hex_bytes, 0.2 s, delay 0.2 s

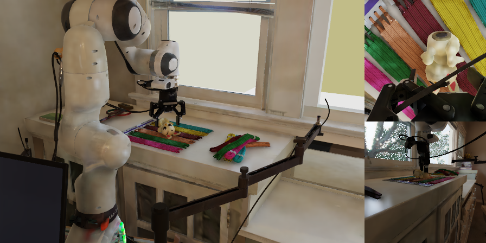R -59 475 1369, -3 100 -2, 94 3 35, 87. Camera 513, 0 32 95, 100 -1 0

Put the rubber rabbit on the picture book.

80180082E80B80A802000
